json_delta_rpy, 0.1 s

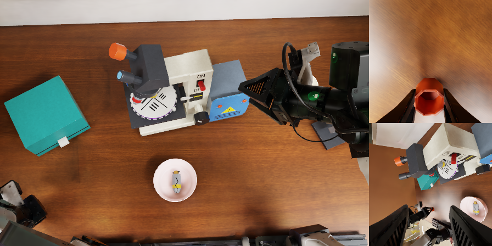R 287 -100 364, 44 73 -53, -12 -54 -84, 49. L 111 436 25, 13 9 -99, 62 -79 1, 32. Camera 24 44 888, 37 -3 -93, -4 -100 1

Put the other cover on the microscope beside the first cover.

{"right": {"position": {"x": -0.5, "y": 10.4, "z": -1.1}, "rotation": {"roll": -0.1, "pitch": 1.6, "yaw": 1.1}}, "left": {"position": {"x": 1.6, "y": 2.1, "z": 7.5}, "rotation": {"roll": 0.4, "pitch": -0.5, "yaw": 0.1}, "grip": 0.25}}
